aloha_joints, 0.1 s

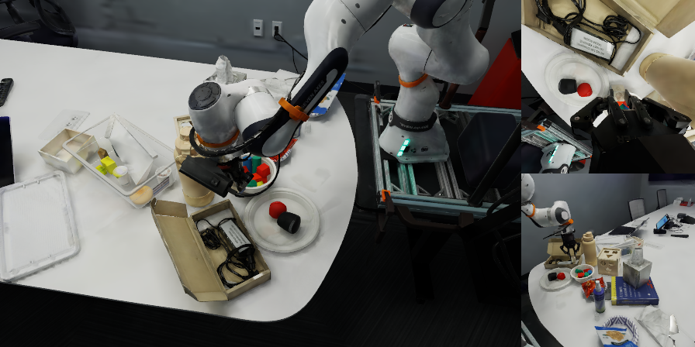R joints 57 30 -24 -107 7 124 147, 491 328 119, -9 -18 -98, 90 -44 0, 29. Camera 319 928 857, 11 -66 -74, -99 -16 0
[0.998, 0.521, -0.413, -1.864, 0.120, 2.166, 2.559, 0.33]

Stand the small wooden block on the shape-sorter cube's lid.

[0.990, 0.459, -0.416, -1.927, 0.067, 2.189, 2.454, 0.00]
